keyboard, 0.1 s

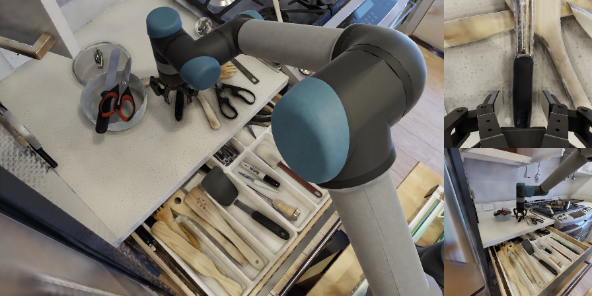R -125 840 578, 0 100 0, 100 0 -2, 49. Camera 865, 0 89 45, 100 0 0

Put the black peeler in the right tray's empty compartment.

> x4
